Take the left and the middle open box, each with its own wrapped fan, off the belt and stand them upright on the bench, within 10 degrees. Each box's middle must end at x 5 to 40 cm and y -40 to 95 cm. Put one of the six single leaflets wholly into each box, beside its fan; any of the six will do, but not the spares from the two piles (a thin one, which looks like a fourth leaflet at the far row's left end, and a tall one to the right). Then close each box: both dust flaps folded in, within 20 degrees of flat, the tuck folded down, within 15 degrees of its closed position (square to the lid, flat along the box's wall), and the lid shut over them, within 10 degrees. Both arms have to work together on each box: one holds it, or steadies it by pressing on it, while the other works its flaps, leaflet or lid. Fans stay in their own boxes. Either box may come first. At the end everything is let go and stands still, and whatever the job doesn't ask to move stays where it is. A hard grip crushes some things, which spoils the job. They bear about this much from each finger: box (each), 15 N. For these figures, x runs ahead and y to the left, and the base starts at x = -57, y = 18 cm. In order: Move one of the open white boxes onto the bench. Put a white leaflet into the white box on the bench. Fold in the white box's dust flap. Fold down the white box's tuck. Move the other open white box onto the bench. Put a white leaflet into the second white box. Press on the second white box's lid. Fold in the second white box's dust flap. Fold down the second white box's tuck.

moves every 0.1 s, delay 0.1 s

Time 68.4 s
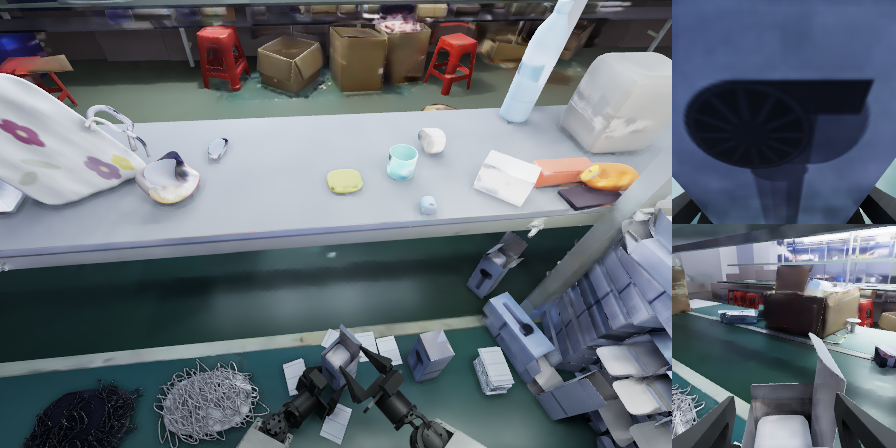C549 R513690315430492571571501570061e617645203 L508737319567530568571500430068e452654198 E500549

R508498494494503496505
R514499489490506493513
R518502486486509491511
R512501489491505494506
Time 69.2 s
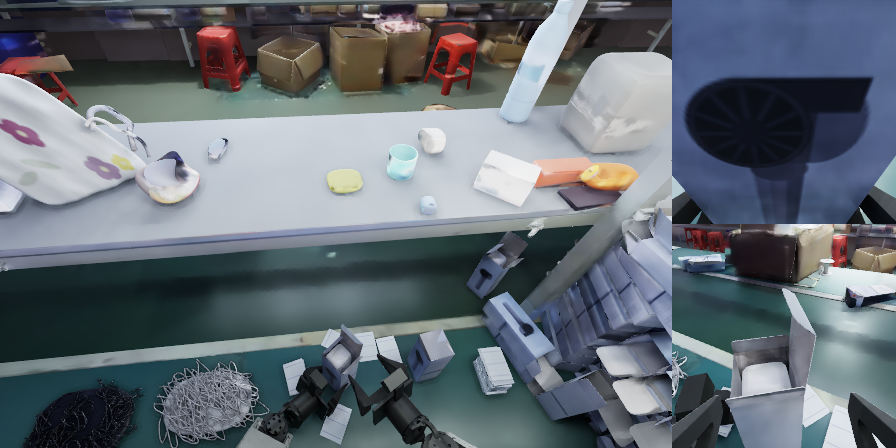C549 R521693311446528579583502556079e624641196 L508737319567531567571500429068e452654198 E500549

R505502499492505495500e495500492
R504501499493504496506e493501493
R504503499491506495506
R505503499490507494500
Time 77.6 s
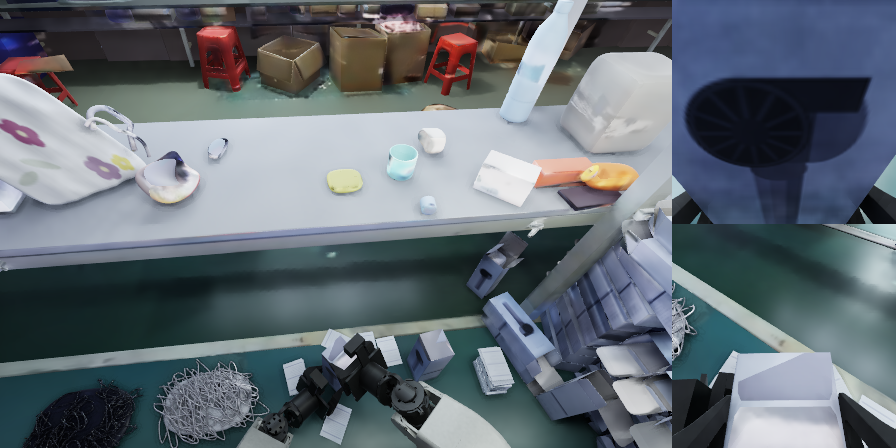C549 R508703321439553560570501571064e615646213 L508737319567531568571500429068e453654198 E500549

R500499500500500500516 L499499500500500500517
R500498500500500500510 L499500499500500500511
L499502498
L499502498
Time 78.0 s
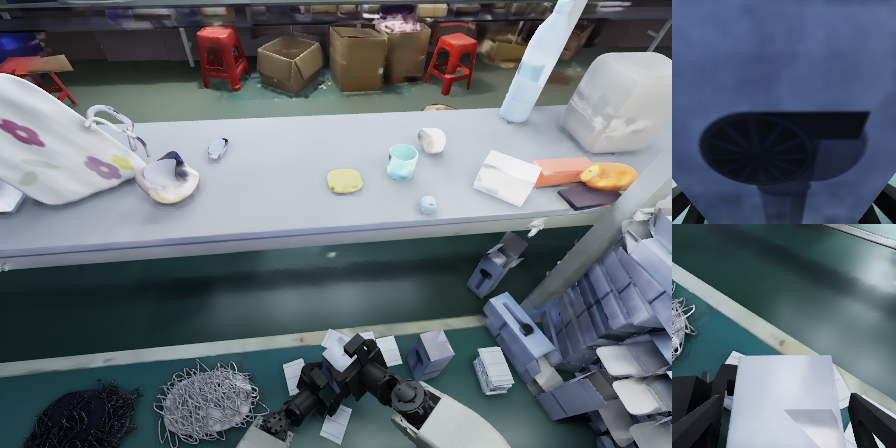C549 R508703320439553560570501571078e616646212 L509736320567529568571501429083e452654198 E500549

L499501498
hold
R501498499
R502497499 L499499499
R511490490 L491493492
R519483482 L484488485
R527481476 L479485477500501500505
R530483476 L472488475499500502505
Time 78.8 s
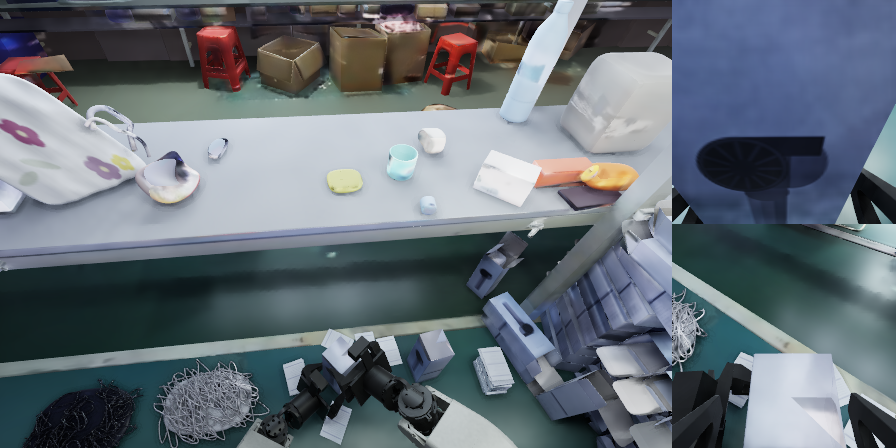C549 R511697316438551560570501572078e620644210 L508731317569527568570501429083e450653194 E500549

R523487480 L474490480
R515491486 L480490481
R510493491 L485489484
R507493494 L487490487
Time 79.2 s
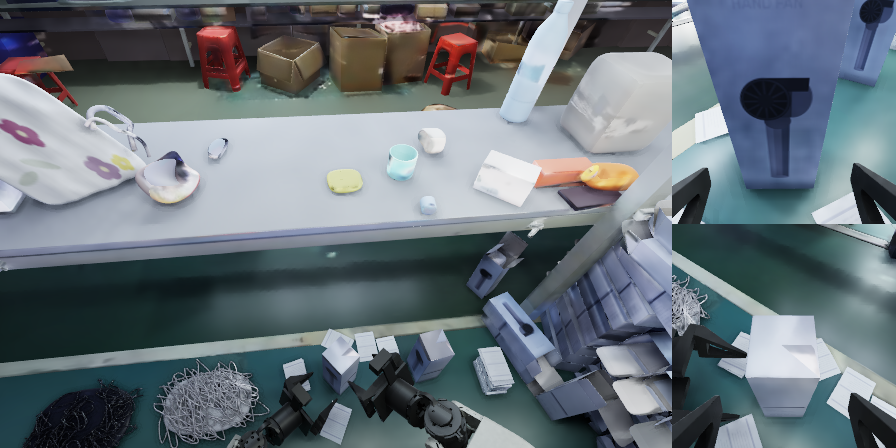C549 R520694309439553559570501572078e629639204 L499728308568529568570501429086e443650184 E500549

R506493495 L488492490
R505495496 L489494491
R505498498 L490496493
R503498500 L493496494
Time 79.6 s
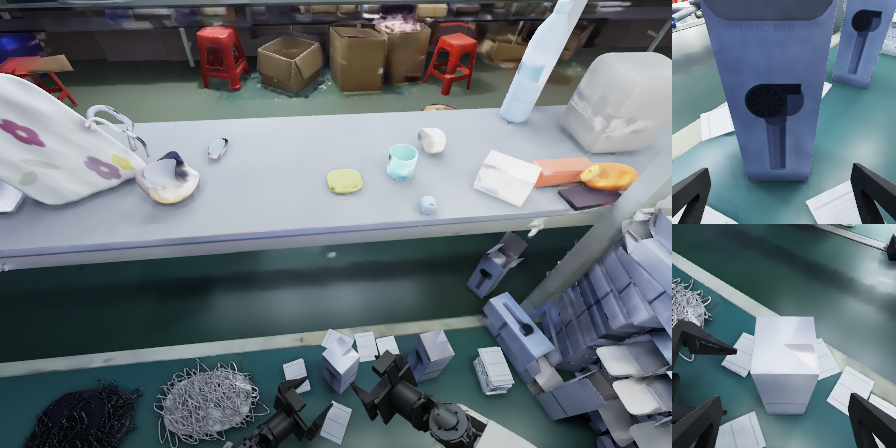C549 R521692308439552559570501572078e631638203 L496725305568529568571501429086e440648180 E500549

R501498501 L494496495
R501498501 L493495495
R501498501 L492496495
R501498501 L492496494
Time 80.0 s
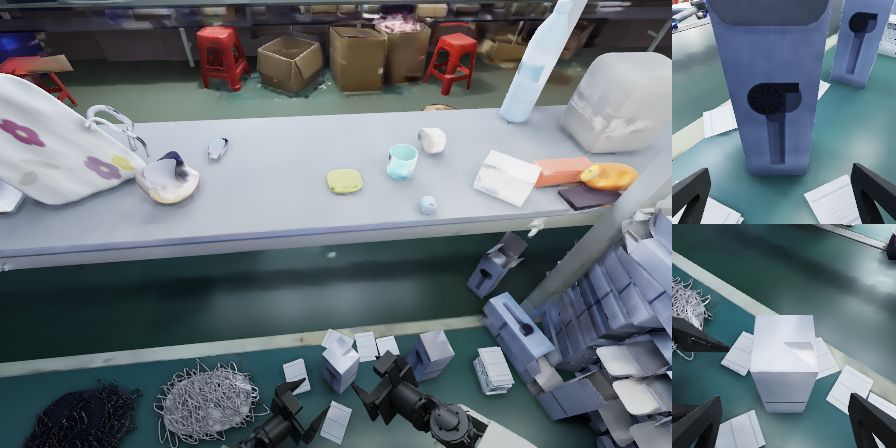C549 R521692308439552559570501571078e631637203 L495724304568529568571501429086e439647178 E500549

R501498500 L494497496
L496498498
L498499499
L498498500
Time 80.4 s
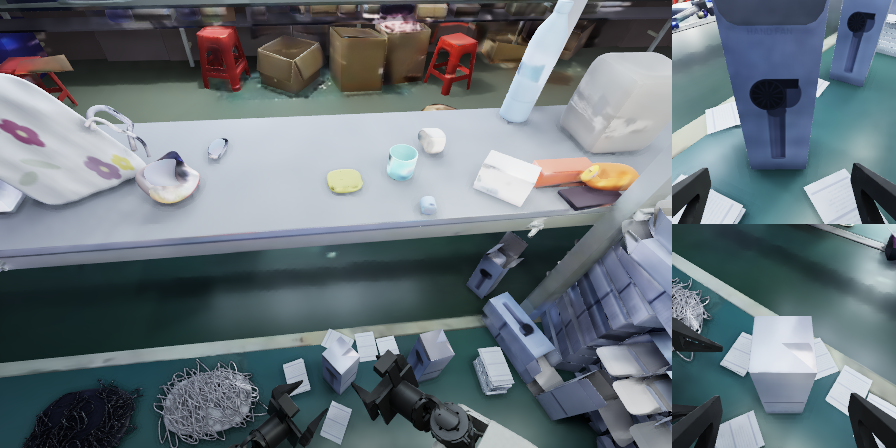C549 R521692308439552559570501571078e631637203 L493724303568529568570501429086e438647177 E500549

L498498500
L499498500
L499499499
hold
hold
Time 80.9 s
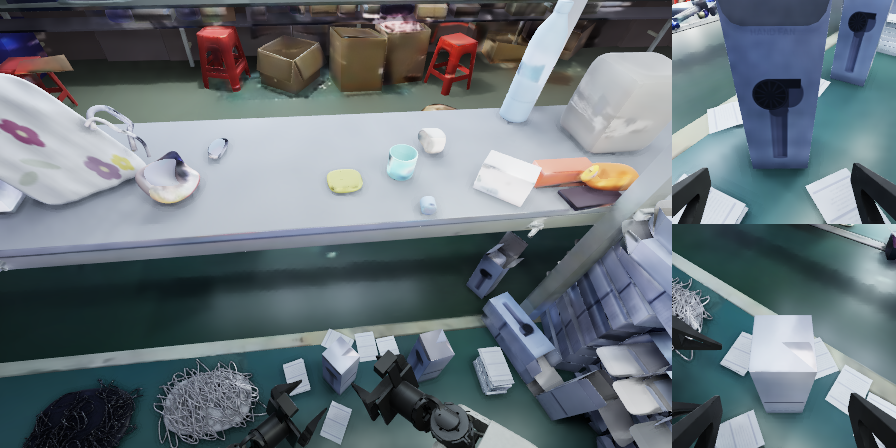C549 R521692308439552559570501571078e631637202 L493724303568529568570501429086e438647177 E500549

hold
hold
hold
hold
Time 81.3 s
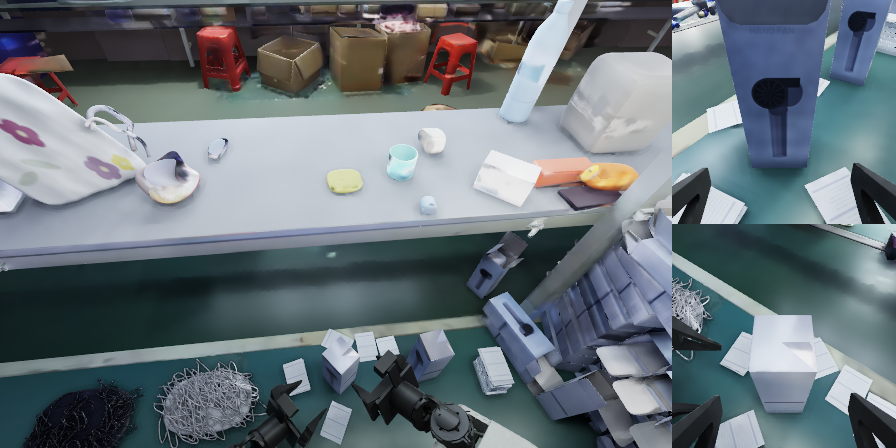C549 R521692308439552559570501571078e631637202 L493724303568530568570501429086e438647177 E500549

hold
hold
hold
hold
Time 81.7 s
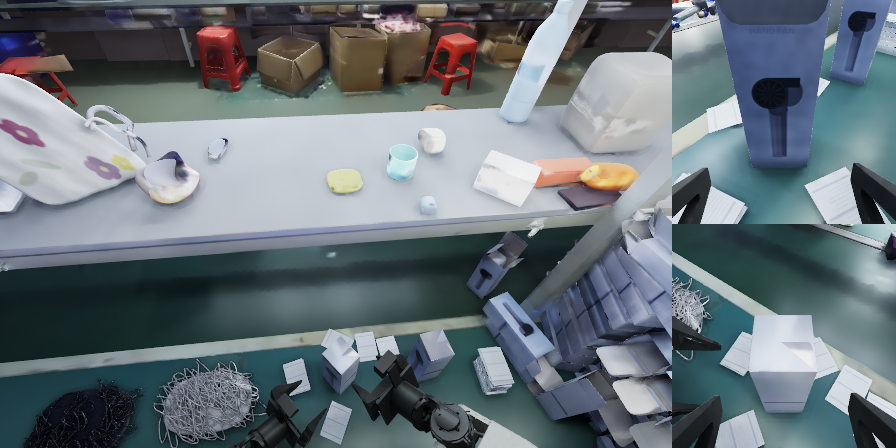C549 R521692308439552559570501571078e631637202 L493724303568530568570501429086e438647177 E500549

hold
hold
hold
hold
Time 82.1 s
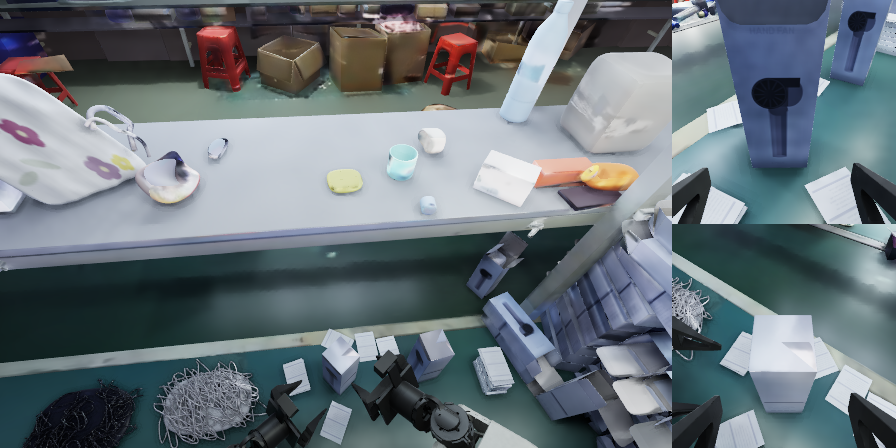C549 R521692308439552559570501571078e631637202 L493724303568530568570501429086e438647177 E500549

done
